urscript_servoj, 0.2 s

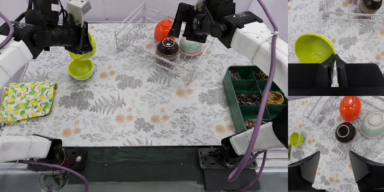R joints 19 83 73 -25 -6 23, 385 -137 246, 74 36 -56, 17 -91 -37, 73. L joints -15 73 68 -34 14 8, 335 181 238, 67 -41 -62, -49 -87 5, 4. Camera -136 -8 706, 50 0 -87, 0 -100 0
servoj([0.3280, 1.4413, 1.2749, -0.4349, -0.1109, 0.4011]) # right
rq_move(38) # right
servoj([-0.2561, 1.2760, 1.1839, -0.5984, 0.2388, 0.1321]) # left
rq_move(243) # left

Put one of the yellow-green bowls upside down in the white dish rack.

servoj([0.2593, 1.3185, 1.0815, -0.1840, -0.3212, 0.7328]) # right
rq_move(37) # right
servoj([-0.2825, 1.1423, 1.0318, -0.3412, 0.5083, -0.1171]) # left
rq_move(255) # left
